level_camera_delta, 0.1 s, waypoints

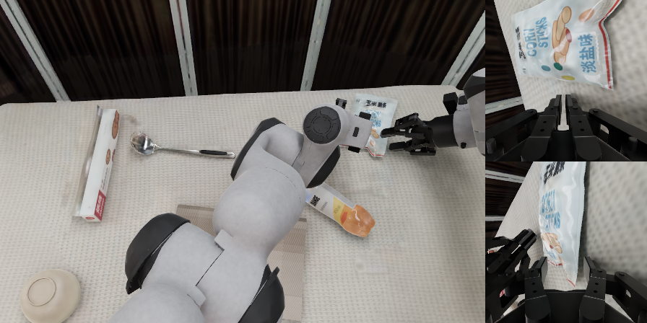R 378 840 565, -72 64 26, 60 76 -23, 46. L 248 852 624, 31 76 57, -26 64 -72, 7. Camera 878, 0 86 51, 100 0 0

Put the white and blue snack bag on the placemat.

R501506506502500500501 L500500500500500499500
